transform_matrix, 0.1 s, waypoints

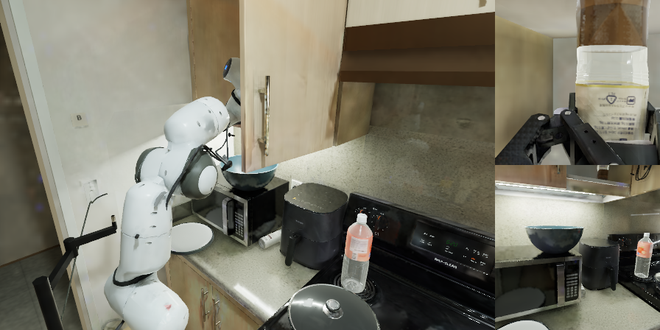R 765 29 764, 89 -38 -26, 39 92 -2, 57. Camera -232 -530 858, 71 61 -33, 65 -76 0
matrix: -0.249 0.386 0.888 0.765 0.087 0.922 -0.377 0.029 -0.965 -0.017 -0.263 0.764; gripper: 0.057

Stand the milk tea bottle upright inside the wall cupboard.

matrix: -0.256 0.357 0.898 0.773 0.077 0.934 -0.349 0.034 -0.964 -0.020 -0.266 0.766; gripper: 0.017
